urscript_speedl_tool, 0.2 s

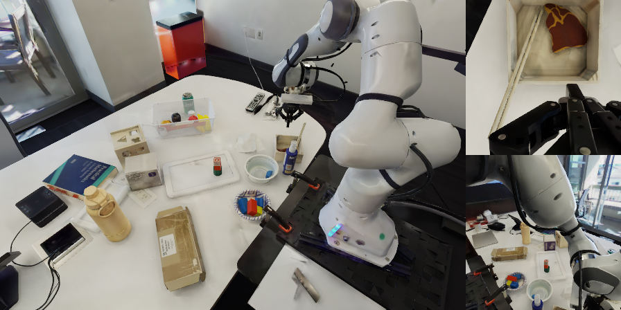R 271 776 963, -3 97 -24, -99 0 13, 0. Camera 904, 0 72 70, 100 0 0

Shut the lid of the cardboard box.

speedl(in_tool([-0.045, -0.025, 0.026, 0.00, 0.00, -0.02]), a=5)
rq_move(254)
